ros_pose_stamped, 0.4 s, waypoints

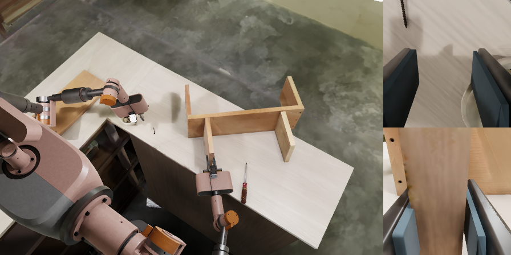R 490 -264 83, 76 64 -9, 64 -77 -1, 19. L 470 119 82, 14 -15 -98, -66 72 -21, 30. Camera -19 -521 1362, 40 28 -87, 57 -82 0
right_pose: {position: {x: 0.4897, y: -0.2641, z: 0.0828}, orientation: {x: -0.694, y: -0.249, z: -0.633, w: 0.233}}
right_gripper: {position: 0.0193}
left_pose: {position: {x: 0.4700, y: 0.1189, z: 0.0817}, orientation: {x: -0.362, y: 0.926, z: -0.096, w: 0.037}}
left_gripper: {position: 0.0301}

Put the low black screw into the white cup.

right_pose: {position: {x: 0.4896, y: -0.2641, z: 0.0828}, orientation: {x: -0.694, y: -0.250, z: -0.633, w: 0.233}}
right_gripper: {position: 0.0142}
left_pose: {position: {x: 0.4815, y: 0.0500, z: 0.0594}, orientation: {x: -0.380, y: 0.925, z: 0.001, w: -0.001}}
left_gripper: {position: 0.0300}
